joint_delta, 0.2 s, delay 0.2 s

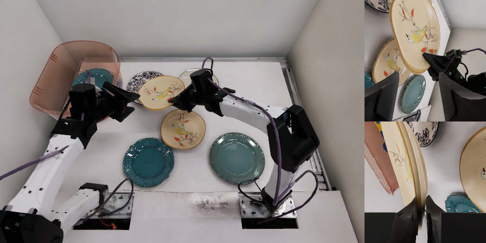R joints 37 105 74 -8 -10 83, 371 51 165, 51 59 -63, -42 -47 -77, 8. L joints -8 58 47 -19 17 -66, 314 191 242, 79 -36 -50, 32 -45 84, 57. Camera -109 11 854, 49 0 -87, 0 -100 0

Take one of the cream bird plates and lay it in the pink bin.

R500492520553484510492 L500498499506500497501
